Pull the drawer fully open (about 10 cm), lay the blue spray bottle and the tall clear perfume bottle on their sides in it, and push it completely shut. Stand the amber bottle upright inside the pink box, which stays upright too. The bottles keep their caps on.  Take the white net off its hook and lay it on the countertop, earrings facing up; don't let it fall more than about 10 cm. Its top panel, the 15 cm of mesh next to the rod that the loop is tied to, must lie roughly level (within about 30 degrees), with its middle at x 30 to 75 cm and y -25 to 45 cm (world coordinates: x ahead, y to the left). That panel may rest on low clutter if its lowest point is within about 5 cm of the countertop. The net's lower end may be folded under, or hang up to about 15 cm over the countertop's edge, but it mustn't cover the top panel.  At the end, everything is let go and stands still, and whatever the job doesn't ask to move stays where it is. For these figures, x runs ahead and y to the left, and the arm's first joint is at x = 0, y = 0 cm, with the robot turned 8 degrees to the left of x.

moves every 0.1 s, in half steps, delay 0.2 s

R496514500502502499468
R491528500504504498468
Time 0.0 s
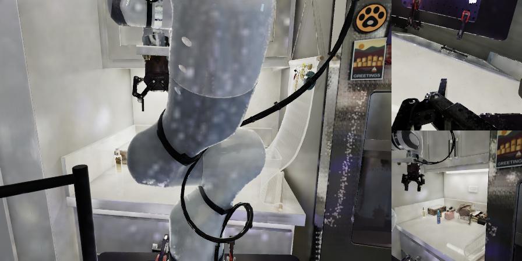C512 R471528420502599485402499480087e502462315

R480570502510510497471
R469606501515514494481
R460644497519520494490
R452666492524524494500
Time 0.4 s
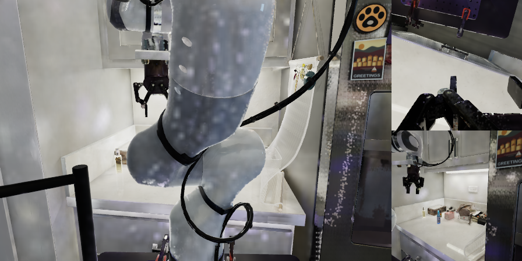C512 R469535422503599488402501483057e501462315

R453678489526526493500
R455678488528526494500
R457678492528526494500
R458678493527526495500
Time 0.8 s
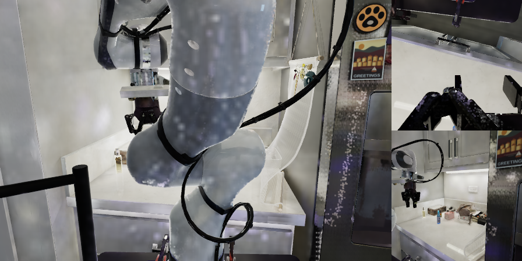C512 R462557422506600497400506492056e499462315

R461680496525526496500
R466682496525524496500
R477670499521518497500
R488656502519514497500
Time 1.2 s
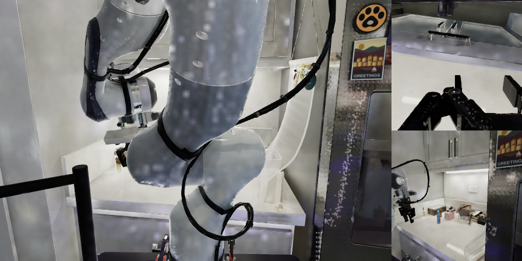C512 R455586422511598513401510507056e492460323

R492624502513508500500
R491600500508506502500
R490574499505504504500
R493558499505504504500
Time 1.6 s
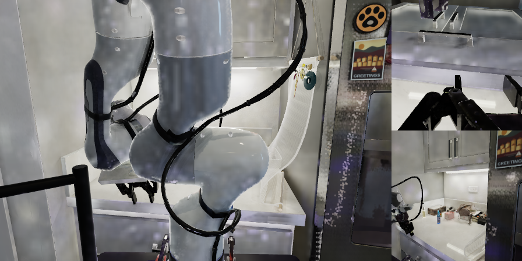C512 R455605422516596522402513512056e482458338

R495548503506502503500
R498546505508502502500
R502552508511500499500
R510560510514500497500
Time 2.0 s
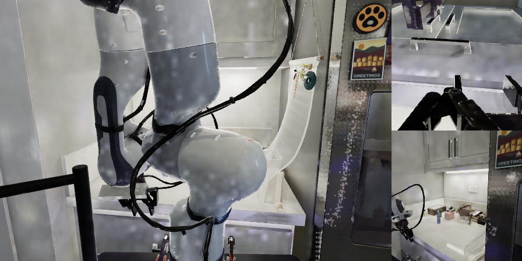C512 R454615421513596524401510514056e472460351

R518580513517498493500
R528600514520498491500
R530598513519498489500
R529588516517500489500
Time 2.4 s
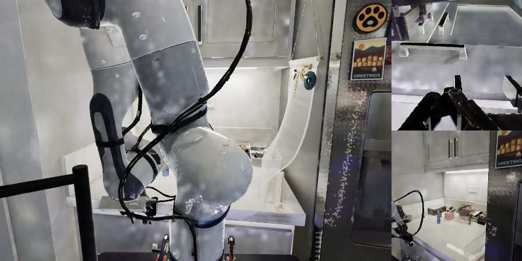C512 R454622421511595528401507514056e461465355

R520560516513500491500
R508536519511500494500
R501518518508500498500
R496508514
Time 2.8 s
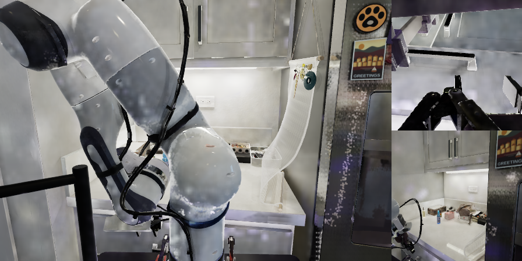C512 R458633421515593533402511513056e443479356

R495504512
R495504507
R497504506
R497504504
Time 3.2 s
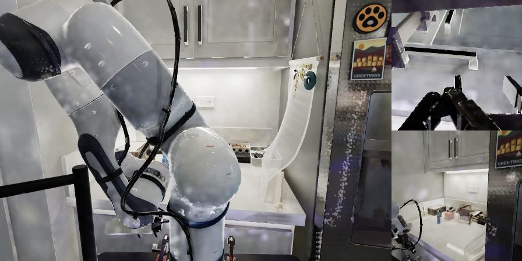C512 R458634422515592536402511513056e439482355

R499504503
R501502502
hold
hold
